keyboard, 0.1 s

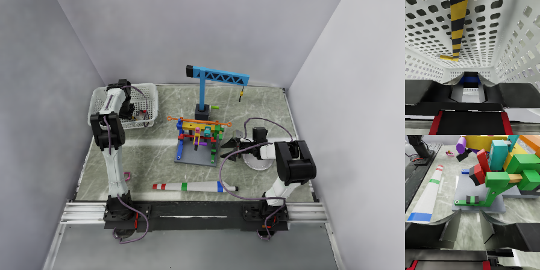R 121 889 428, -98 18 8, 8 1 100, 48. L -453 895 645, -35 94 6, -8 3 -100, 32. Camera 952, 2 86 50, 100 -2 0

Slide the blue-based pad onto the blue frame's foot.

L> d2 r9 s4 i1 q2 l2 x32
